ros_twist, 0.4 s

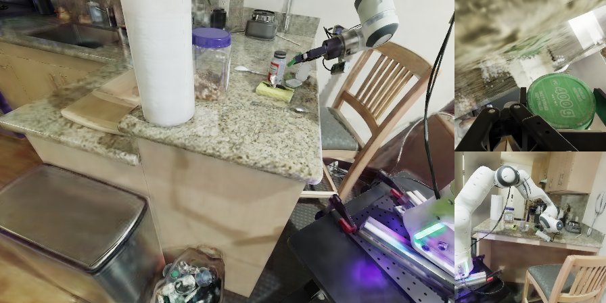R 663 -54 42, 41 83 -38, -70 55 44, 71. Camera 33 631 329, 63 -41 -66, -49 -87 8

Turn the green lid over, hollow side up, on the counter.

twist: {linear: {x: -0.003, y: -0.015, z: -0.052}, angular: {x: -0.33, y: -0.71, z: 0.18}}
gripper: {position: 0.031}
